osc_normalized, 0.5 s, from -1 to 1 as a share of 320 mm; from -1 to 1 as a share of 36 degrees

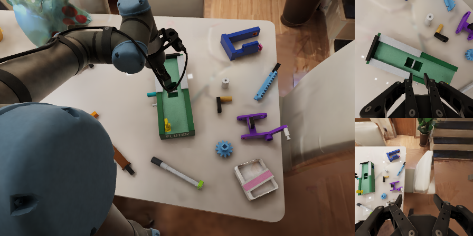R 370 -366 411, 46 -1 -89, 0 -100 1, 88. L 545 186 123, 0 -14 -99, -78 -62 8, 35. Camera 84 12 758, 45 15 -88, 16 -98 -8

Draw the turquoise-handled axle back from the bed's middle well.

[0.000, 0.000, 0.000, 0.000, 0.000, 0.000, -1.00, -0.002, 0.020, -0.003, -0.001, -0.009, -0.058, 0.18]
